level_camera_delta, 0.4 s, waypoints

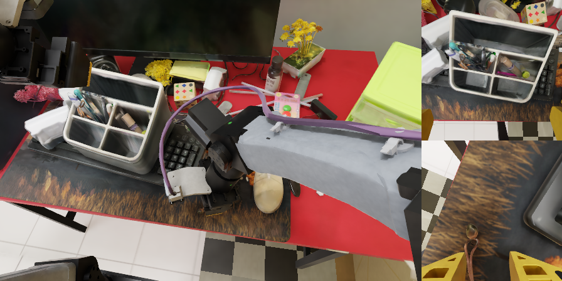R -43 510 171, -36 93 -10, -26 1 96, 30. L -255 246 275, 5 89 45, 99 1 -13, 93. Camera 542, -6 85 52, 100 7 0

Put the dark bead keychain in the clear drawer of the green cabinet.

R488500483500500499499
